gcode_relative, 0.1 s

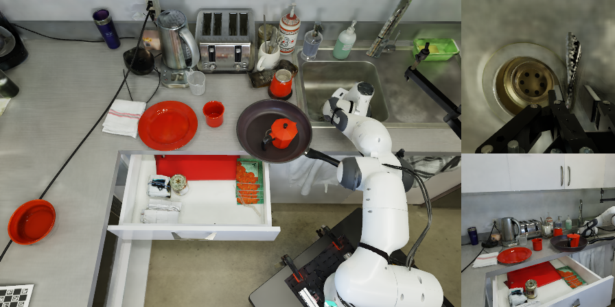R 570 -590 16, 19 -13 -97, -81 55 -23, 27. Camera 205 344 1286, 37 -27 -89, -59 -81 0

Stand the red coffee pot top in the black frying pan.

G91 G1 X0.1 Y-0.1 Z-0.5 A0.2 B0.1 C0.3 S19.0
